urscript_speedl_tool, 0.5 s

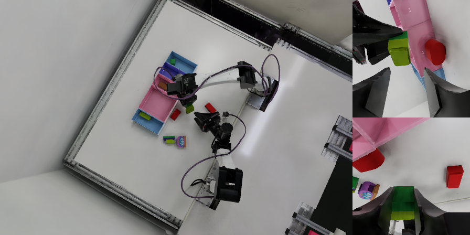R 61 1232 222, -3 100 -7, 88 6 47, 31. L 113 1222 150, -52 38 77, 8 91 -40, 53. Camera 1336, 0 99 12, 100 0 0

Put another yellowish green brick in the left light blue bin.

speedl(in_tool([0.001, 0.000, 0.000, 0.00, 0.00, 0.00]), a=5) # right
rq_move(200) # right
speedl(in_tool([-0.001, 0.000, 0.017, -0.01, -0.01, 0.00]), a=5) # left
rq_move(105) # left
